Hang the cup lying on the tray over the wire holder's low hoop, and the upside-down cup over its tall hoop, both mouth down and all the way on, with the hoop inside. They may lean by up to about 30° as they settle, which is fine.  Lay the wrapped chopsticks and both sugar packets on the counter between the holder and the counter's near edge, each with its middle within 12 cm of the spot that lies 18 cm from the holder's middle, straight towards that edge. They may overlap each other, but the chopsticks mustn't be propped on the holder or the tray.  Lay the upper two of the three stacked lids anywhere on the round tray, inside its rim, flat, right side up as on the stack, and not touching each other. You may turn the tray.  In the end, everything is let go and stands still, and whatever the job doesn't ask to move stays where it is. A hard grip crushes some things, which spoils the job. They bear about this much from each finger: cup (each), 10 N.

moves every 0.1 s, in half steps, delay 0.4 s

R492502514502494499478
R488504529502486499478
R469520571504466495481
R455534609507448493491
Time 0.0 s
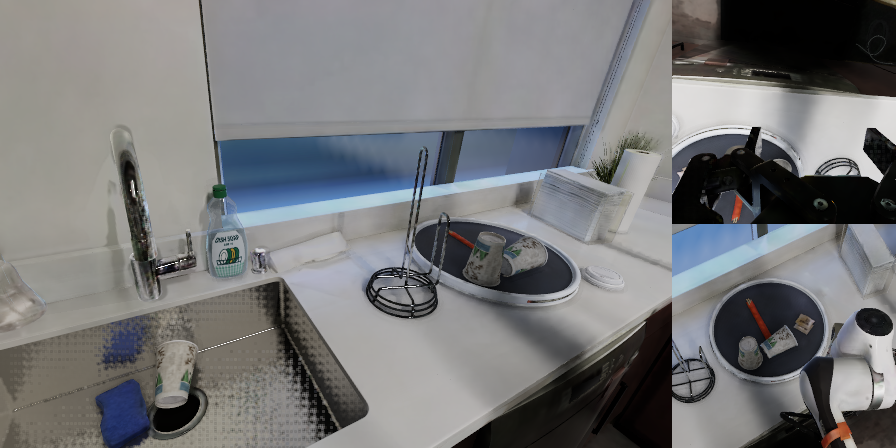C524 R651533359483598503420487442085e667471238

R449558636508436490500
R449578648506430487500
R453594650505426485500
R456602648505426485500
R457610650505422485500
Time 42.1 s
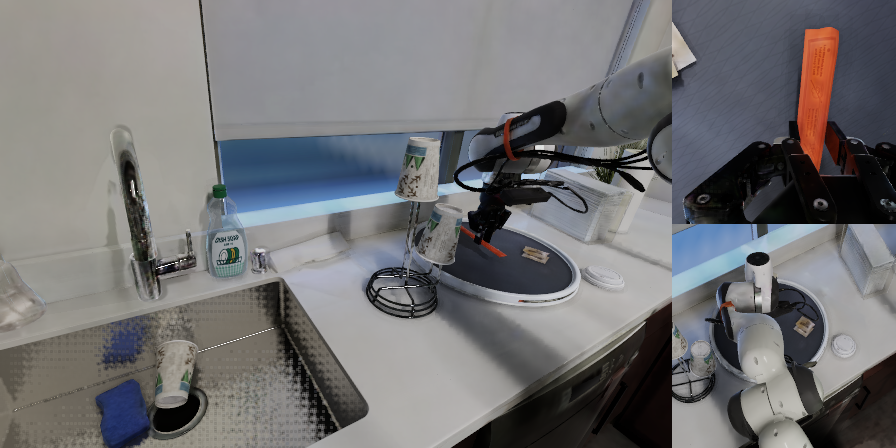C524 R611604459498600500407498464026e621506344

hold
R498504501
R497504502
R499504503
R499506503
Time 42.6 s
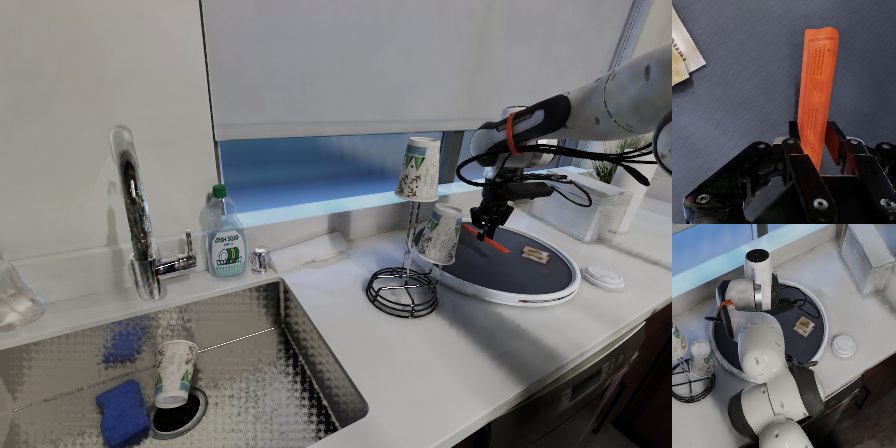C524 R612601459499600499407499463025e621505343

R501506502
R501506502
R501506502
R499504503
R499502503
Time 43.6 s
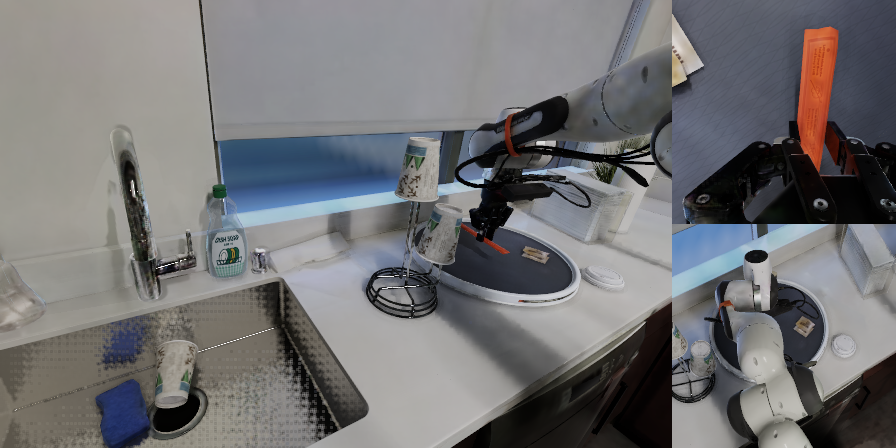C524 R611602459500600499407500464025e620505343

R498498504
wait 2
R501500490503494501490
R502500477502488499490
R508498441500472500490
R513492400498456501490
R515486358498440504490
R515478325498430504490
R509480293497420507490
R503482271495414508490
R493490256495408508490
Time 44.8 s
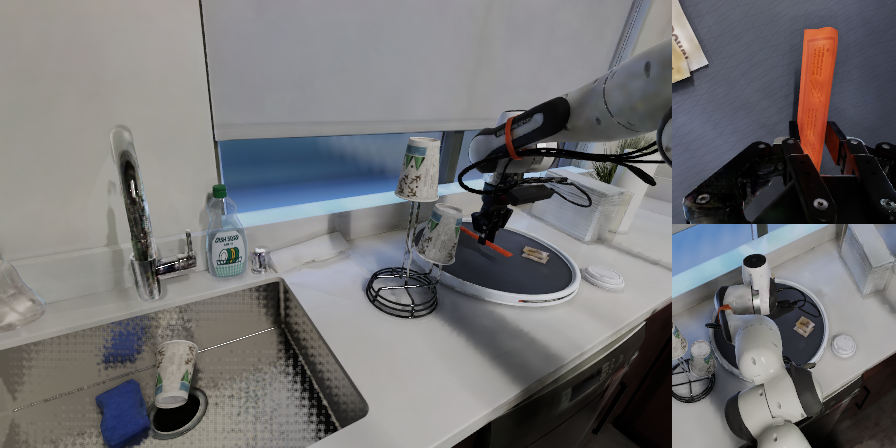C524 R613603454503600501414503450025e620498339

R486494249496406509490
R471502251498404508490
R458508257498404508490
R434514275500416507490
R413520295503430508490
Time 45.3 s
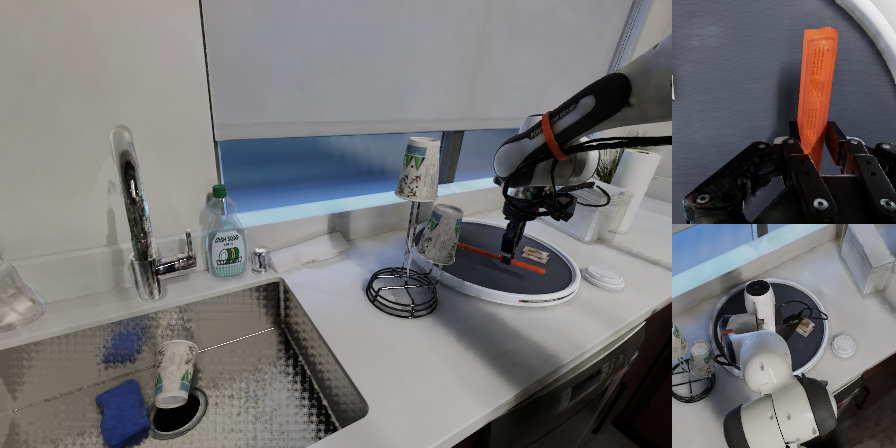C524 R615603423504600499448501415025e624479322

R384520334503452508490
R363520369502470506490
R366518414503484505490
R374520450502494503490
R416528475
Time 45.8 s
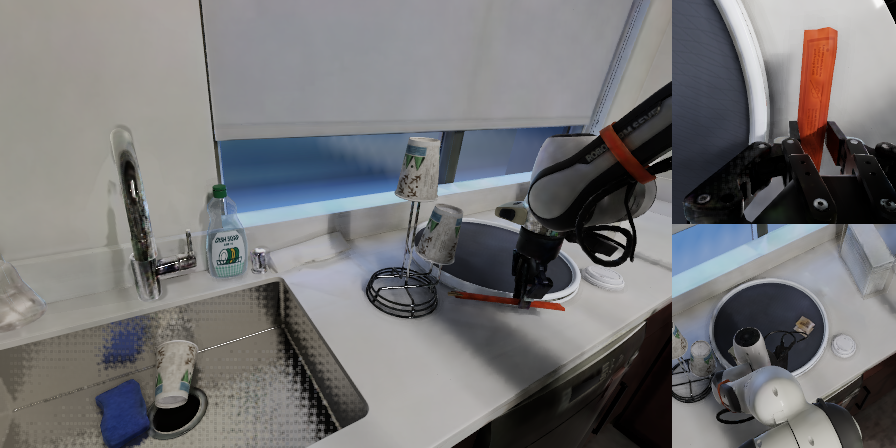C524 R602609388502600499492499400025e629468306

R451538493
R479536504
R492530505
R492518503
R493506500
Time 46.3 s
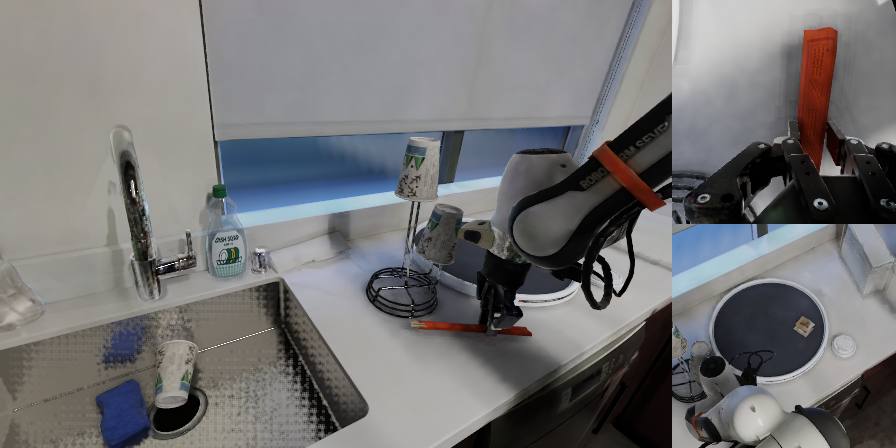C524 R580613376501600500500500400025e624468303

R493500500500502504515
R493498497500502504515
R493498497499502503515
R494500494499502503507
R494500494
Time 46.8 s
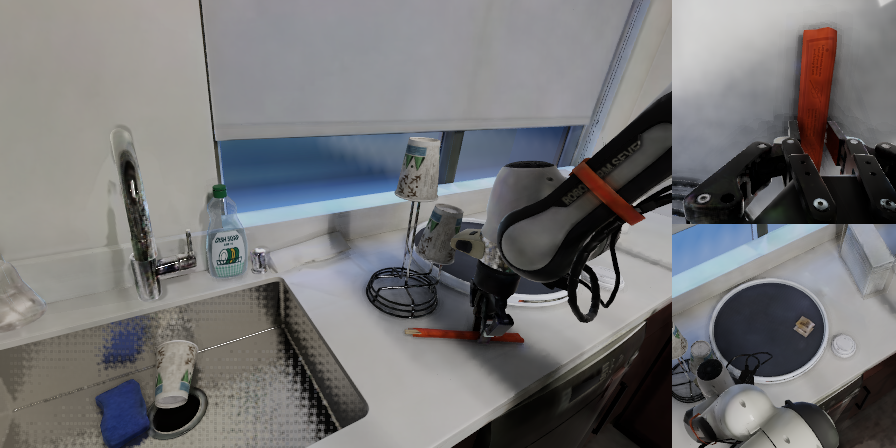C524 R580617377502600500500500400025e621470306

R495500496
hold
hold
hold
hold
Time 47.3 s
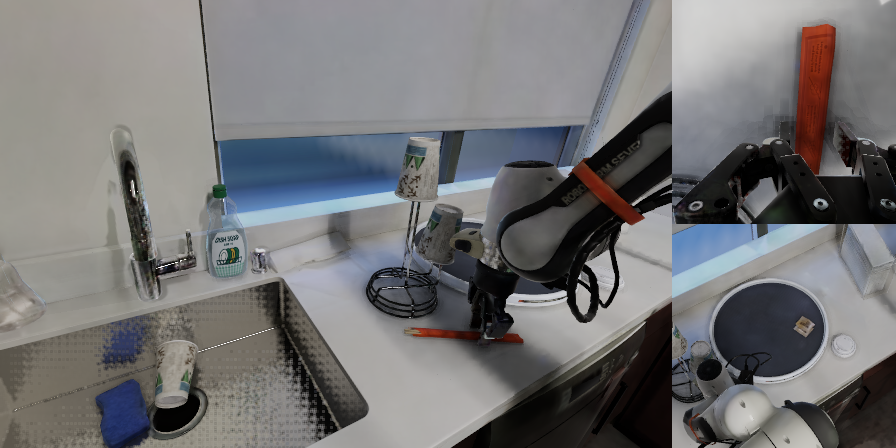C524 R579616377501600500499500400040e621470306

hold
hold
hold
hold
hold
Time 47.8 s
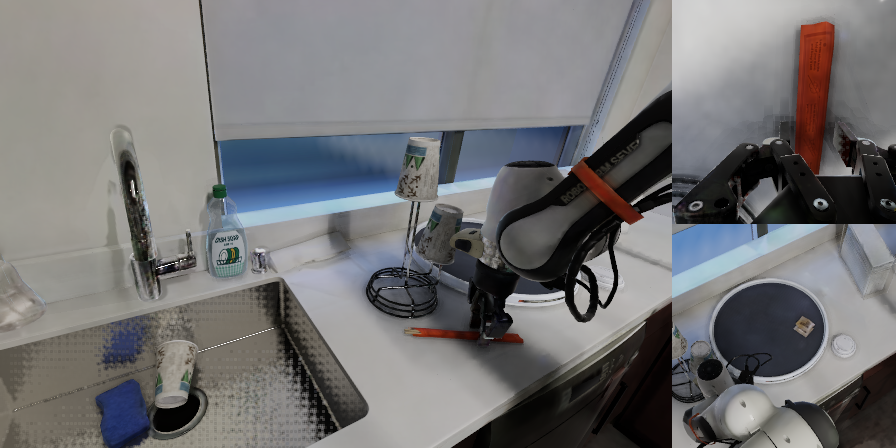C524 R579617377500600500499500400040e622470306

hold
R504488500500500500540
R507474503500500500540
R521450522500506500540
R539424539500512500532
R572410573497520499523
R596406600497528499514
R616420623499532498505
R625436634496534498500
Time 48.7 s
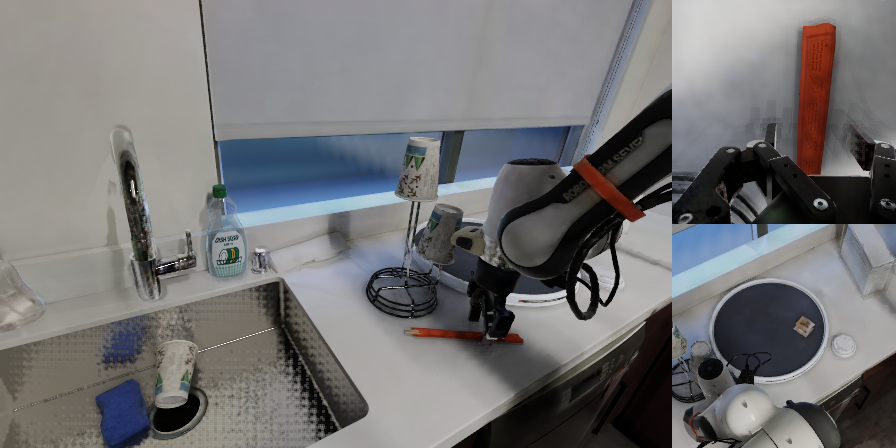C524 R580614379499600501497501400070e623469305

R622458634496532498500
R616474635496532498500
R613492642495532496500
R614502648493532497500
R614510651493530497500
